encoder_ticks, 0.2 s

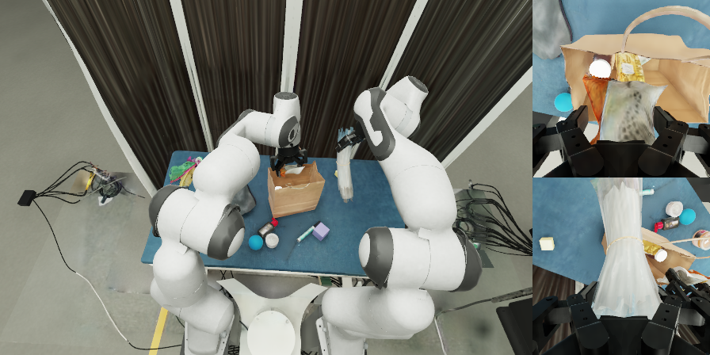R joints -7 -5 1 -110 24 104 87, 542 -212 400, 3 39 -92, -59 75 30, 54. L joints -23 8 -1 -107 -11 106 -84, 490 -19 293, -21 -11 -97, 32 -95 4, 71. Camera -133 36 1229, 53 3 -85, 7 -100 1
1969,1997,2063,795,2320,3230,3040,54,1781,2135,2036,827,1925,3257,1091,71

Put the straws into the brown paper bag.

1969,1997,2063,795,2320,3230,3040,15,1777,2185,2036,813,1943,3307,1096,33
